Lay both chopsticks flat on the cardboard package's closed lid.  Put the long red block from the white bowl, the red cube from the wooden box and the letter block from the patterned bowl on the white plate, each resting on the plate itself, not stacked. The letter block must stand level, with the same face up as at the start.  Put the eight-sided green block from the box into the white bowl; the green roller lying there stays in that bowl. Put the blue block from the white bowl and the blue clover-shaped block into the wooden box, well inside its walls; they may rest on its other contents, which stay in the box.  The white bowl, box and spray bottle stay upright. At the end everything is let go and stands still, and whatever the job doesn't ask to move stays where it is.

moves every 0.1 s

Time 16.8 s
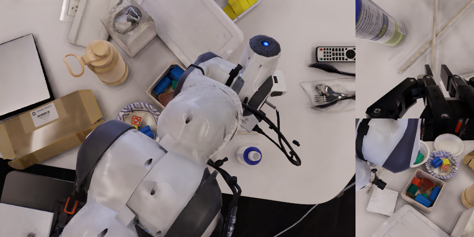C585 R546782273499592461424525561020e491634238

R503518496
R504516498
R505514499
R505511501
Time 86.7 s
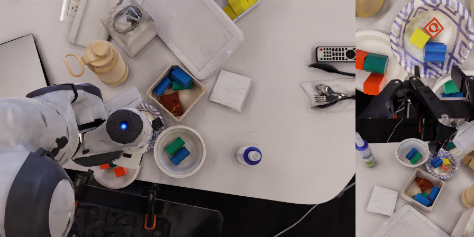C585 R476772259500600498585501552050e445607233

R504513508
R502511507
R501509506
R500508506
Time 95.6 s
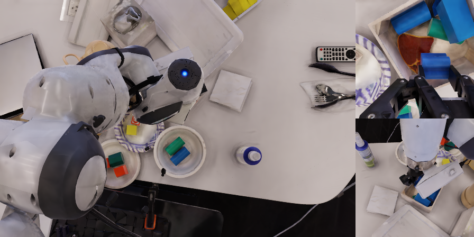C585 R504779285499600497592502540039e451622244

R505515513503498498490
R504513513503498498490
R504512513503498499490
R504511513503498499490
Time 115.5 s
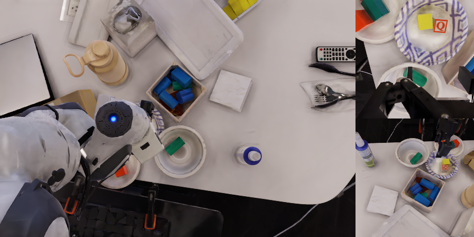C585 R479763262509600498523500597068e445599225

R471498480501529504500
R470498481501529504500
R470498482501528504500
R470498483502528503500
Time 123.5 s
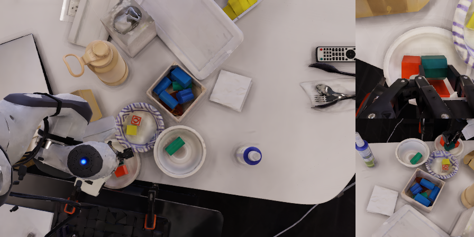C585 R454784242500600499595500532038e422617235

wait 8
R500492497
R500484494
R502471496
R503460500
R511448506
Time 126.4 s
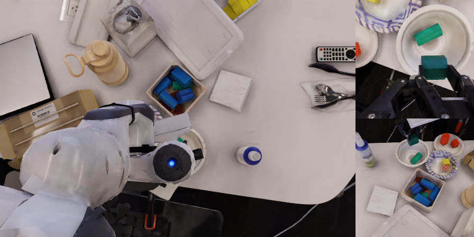C585 R501763243502600500596499527038e459599224

R518544504
R510538506
R507535507
R505531507
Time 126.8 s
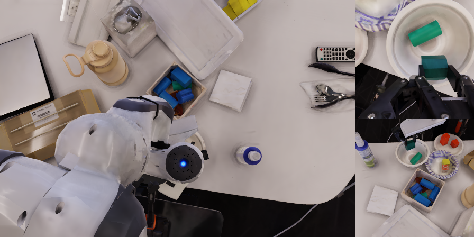C585 R504772242499600500596501528038e466607230

R505528507
R505525506
R506522505
R506521505
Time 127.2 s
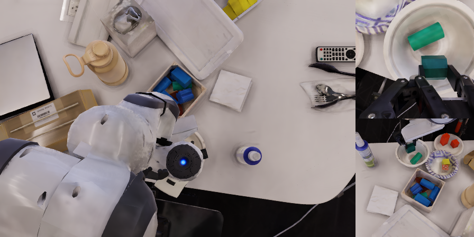C585 R504777243499600500596501528038e469611234

R505520505
R505518505
R504517504
R504517504
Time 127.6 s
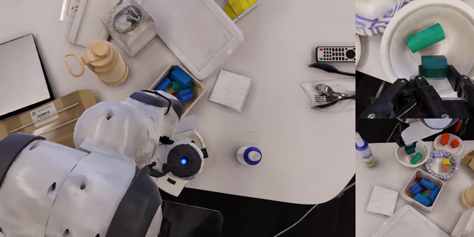C585 R504779243499600500596501528038e470613235

R504515503
R504513503
R504511503
R504510503
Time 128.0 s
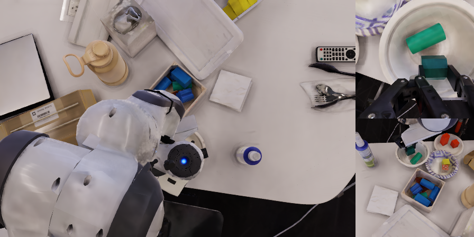C585 R505780243499600500596501528038e470615236

R503509503
R503509503
R502507501
R502504501
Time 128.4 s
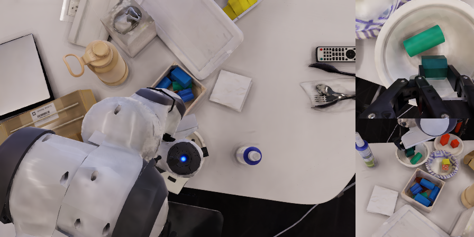C585 R505783244500600499596500528038e472617237

hold
hold
hold
hold
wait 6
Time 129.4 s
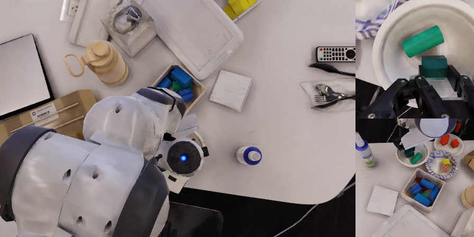C585 R505783244501600499596500528038e472617238

R499498499500501500514
R499498499500501500509
R499498499500500500509
hold
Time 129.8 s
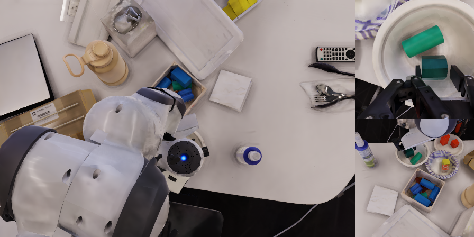C585 R505783244501600499596500528047e472617238

hold
hold
hold
hold
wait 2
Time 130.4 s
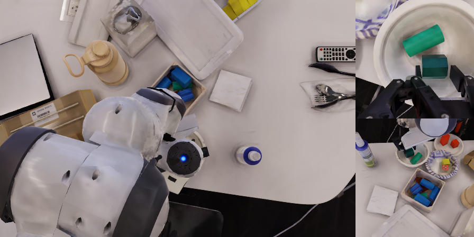C585 R505783244501600499596500528047e472617237

hold
R496492499
R492485498
R483476505500505500500
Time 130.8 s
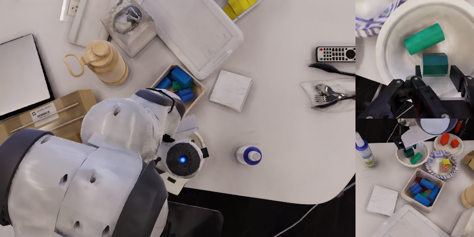C585 R505781243500600499596500527047e470615236

R475469513500510501500
R466471522500514500500
R460475527500516500500
R457480528500516501500
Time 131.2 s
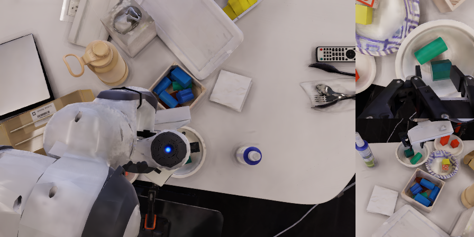C585 R497773250502600500599498514047e462608233

R457487528500517502500
R459492528500517502500
R461495529499517503500
R471497522499514503500
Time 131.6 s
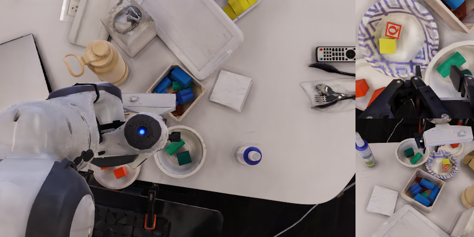C585 R484770259501600501600499498047e450605232

R472499521499513502500
R474500520499513502500
R475501521499512502500
R477501520499510502500
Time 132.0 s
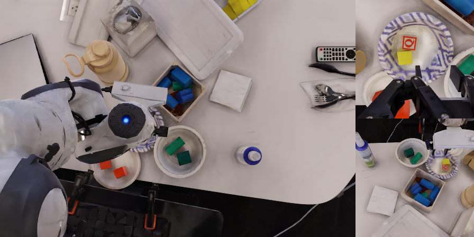C585 R477769264501600501599499486047e443605231

R482502517499508502500
R485503515499507502500
R489504513499506501500
R491504512499505501500
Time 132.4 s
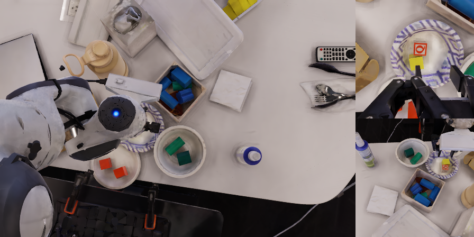C585 R472768267501600501598500479047e439605230

R491504511498504501500
R491505510498504501500
R491505510498504501500
R492506509498503501500
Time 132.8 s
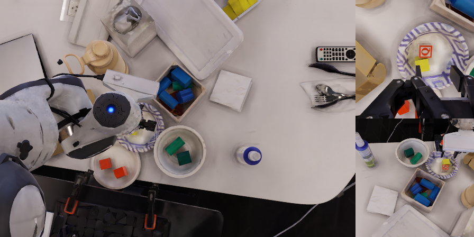C585 R469768269500600501597500475047e437605230

R495506508
R497507506
R499507505
R500507505
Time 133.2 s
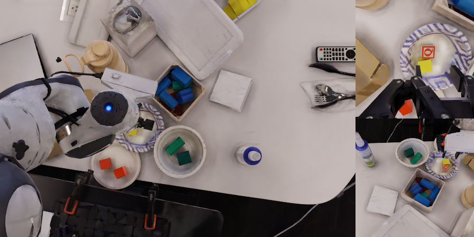C585 R468768269500600501597500474047e436605230

R500507505
R500507505
R500507504
R501506502
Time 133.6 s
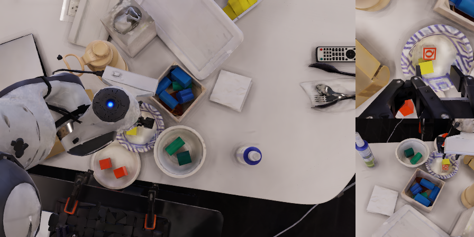C585 R468768271499600500596501474047e435606230

R501505501
R501503500
hold
hold
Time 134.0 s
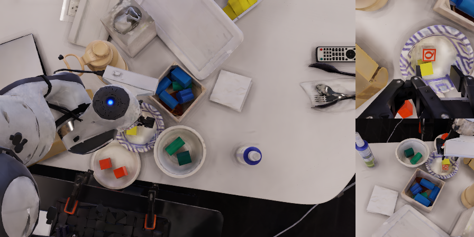C585 R469770271500600499597500474047e435607232

R499498500
R499497500
R499498500
R499498500
R499498500
R499498500
R499498500
R500503502501500501492
R500508505501500501492
R500516505501500501494
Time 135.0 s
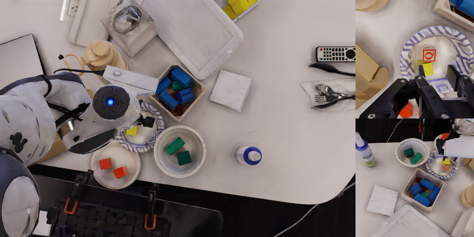C585 R469770271500600499597500474038e435607232

R501524505
R503533503
R505536502
R507534501
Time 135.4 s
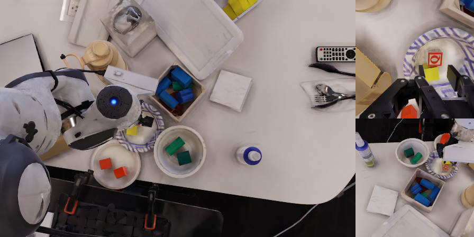C585 R467776272497600499596502473039e437611236

R507531501
R506527502
R506524502
R506521502
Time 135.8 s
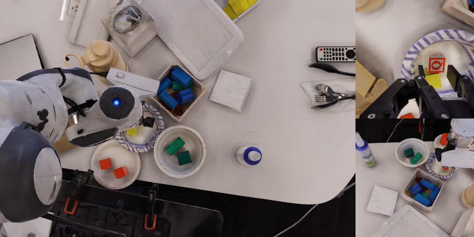C585 R467781272497600499596502473039e438616239

R506519501
R506517501
R505516498
R504515496
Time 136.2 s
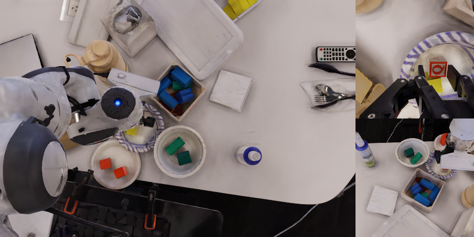C585 R468784272497600499596502473039e439619241

R504513496
R504510497
R505508498
R504507498
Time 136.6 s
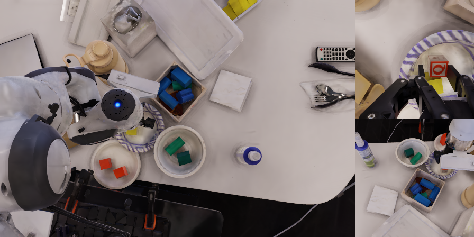C585 R467786271498600499596502473039e439620242

R504507498
R504507498
R504507498
R503507499
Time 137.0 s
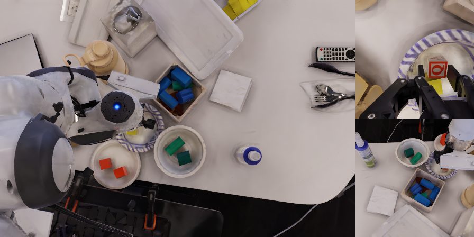C585 R468787271499600500596501473039e440621243

R503505500
R501501501
hold
R499497501
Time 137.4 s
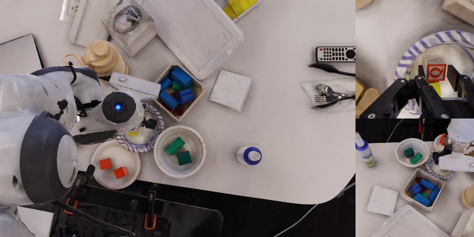C585 R469788271499600500597501474039e441623244

R499497500
R499497499
R499497499
R499497499
R499497499
R499497499
R499497499
R499497499500500500461
R499497499500500500461
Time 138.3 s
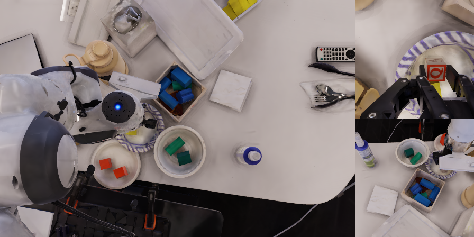C585 R469788271499600500596501474031e441622244

R499497499500500500465
R499498498500500500474
R499499499500500500474
R499500499500500500474
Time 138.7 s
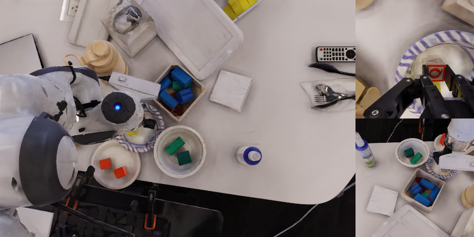C585 R469787271499600500596501474027e441622244

hold
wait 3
R500492498
R500484496
R500470498
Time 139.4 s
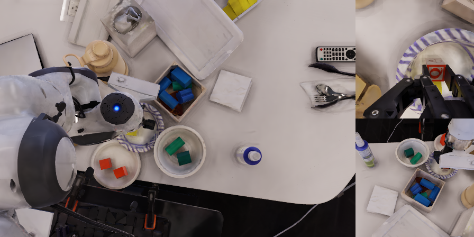C585 R468787271499600500596501474027e441621243

R500458501
R495448492499494500490
R487442480499488502490
R480454464498484502490
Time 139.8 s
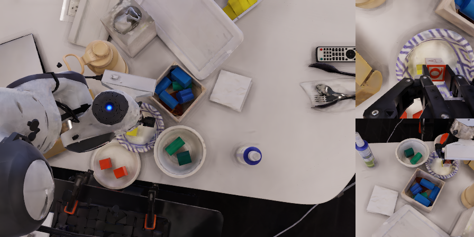C585 R470775271503600502598498481027e437611236

R477467453498483503490
R480480452498483503490
R484493453499482501490
R487501458499483501490
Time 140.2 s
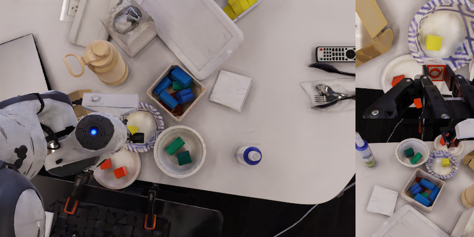C585 R462767255501600500600499500027e438602227

R492504471500487501490
R495507476500489501490
R497507485500491501490
R496520488500490501490
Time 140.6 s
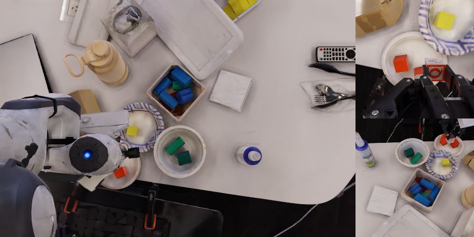C585 R460768246501600500599499511027e441602227

R495531491500490501490
R495539492500490501490
R498536497500492500490
R502536502500495499490
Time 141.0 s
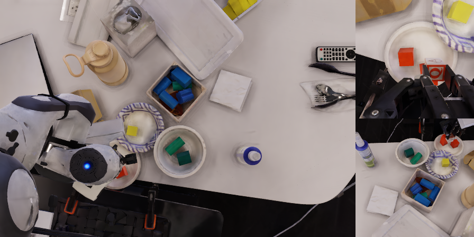C585 R457774240499600500598501520027e434607231

R504533506
R505531509
R506528509
R507525509
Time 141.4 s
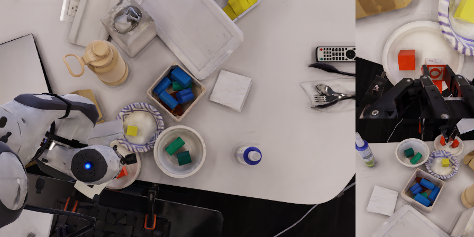C585 R457779240500600500598501522027e429613234

R506523508
R506521508
R505519508
R505519507
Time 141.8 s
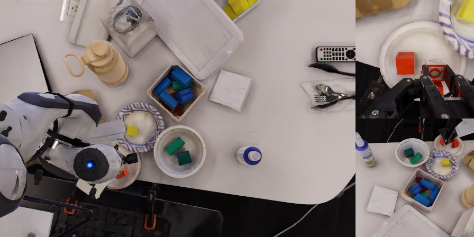C585 R457783240500600499598500522027e427616236

R505519507
R505516507
R505514507
R505512507
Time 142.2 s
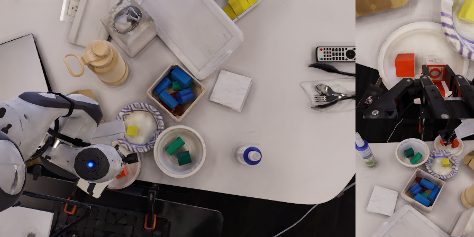C585 R457785240500600499598500522027e426618237

R505510507
R505510507
R505509507
R504509505
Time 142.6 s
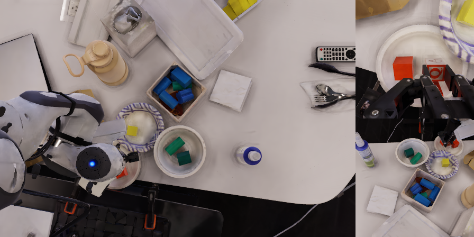C585 R458786242500600500598500522027e425619238

R503507503
R502504501
hold
hold
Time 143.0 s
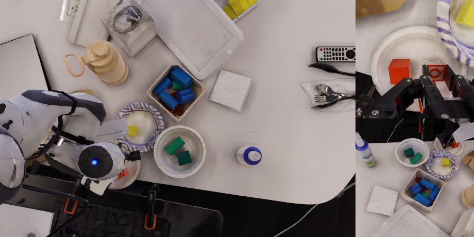C585 R459788242500600500598500522027e425621239

R499498500
R499498500
R499498500
R499498500
R499498500
R499498500
R499498500
R499498500
R499498500500500500514
R499498500500500500510
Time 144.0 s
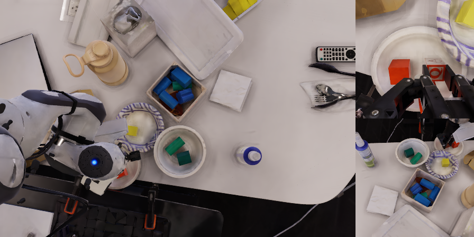C585 R459788242500600500598500522027e424621239

R499498500500500500510
R499498500
R499498500
R499498500
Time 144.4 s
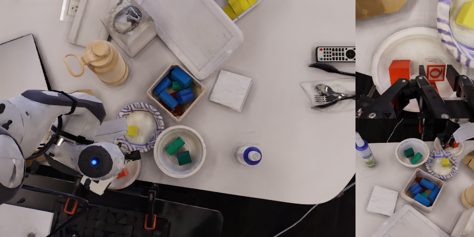C585 R458787242500600500598500522036e425621239

hold
R500499498
R500499498
hold
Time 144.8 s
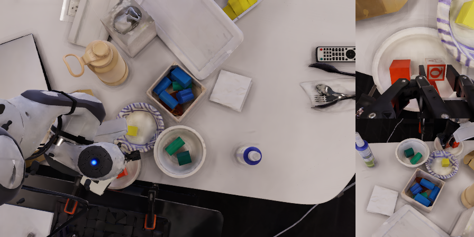C585 R458787242500600500598500522036e425620239

hold
R499493496
R499486493
R499476493
R500467496
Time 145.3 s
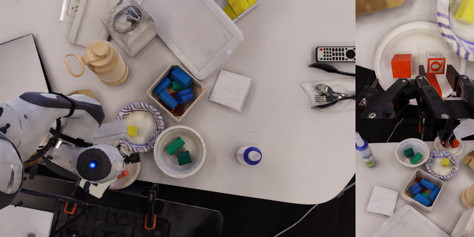C585 R458784240500600500598500522036e426617237

R499455499
R498447501
R499437505
R501430510
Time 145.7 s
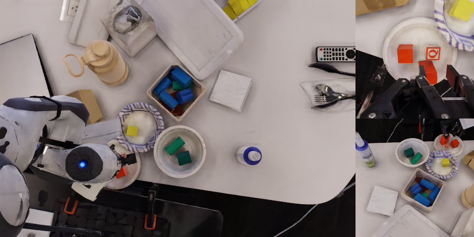C585 R457771240502600498597499523036e433606229

R503445510503502502500
R504462507503502502500e529462457
R501477500502502501500
R499489497
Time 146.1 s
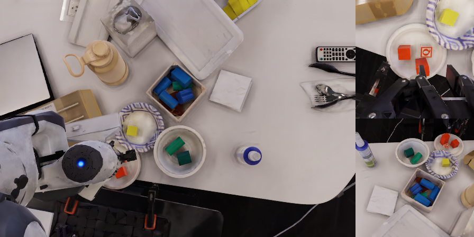C585 R458760242500600500597500523036e442594218

R499496498
hold
R501501502
R501501502
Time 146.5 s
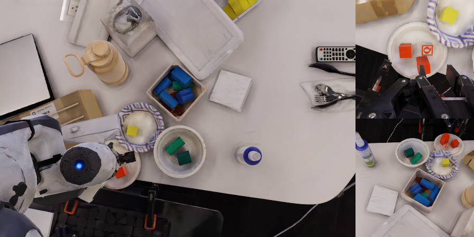C585 R458759242500600500598500522036e442593216

R501501502
hold
hold
hold
